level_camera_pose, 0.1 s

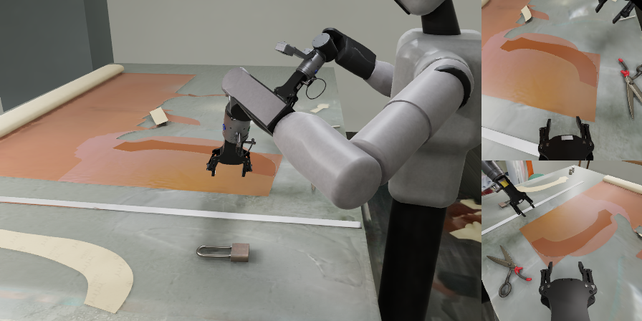R 101 389 1342, -62 66 -41, -57 -2 82, 66. L -33 452 1017, -13 87 48, 99 10 8, 67. Camera 522, 0 39 92, 100 1 0
R525597586438566459443498582066 L492613504487587548599510508067

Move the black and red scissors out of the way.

R526599582444570456437498577065 L492612505493590544599512493063
